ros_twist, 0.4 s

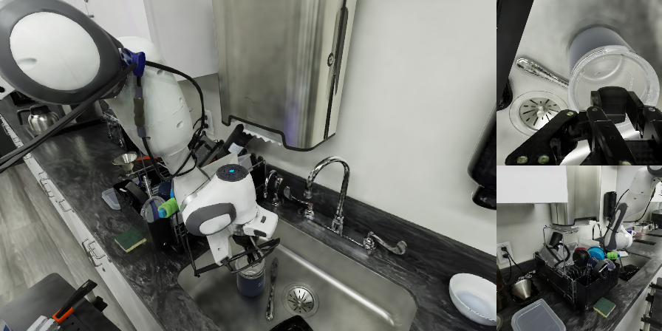R 519 -187 -13, 17 -3 -98, 59 80 8, 30. Camera 77 -467 618, 73 47 -50, 53 -85 -3

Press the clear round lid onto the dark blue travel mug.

twist: {linear: {x: 0.000, y: 0.000, z: 0.001}, angular: {x: 0.00, y: 0.01, z: 0.00}}
gripper: {position: 0.000}
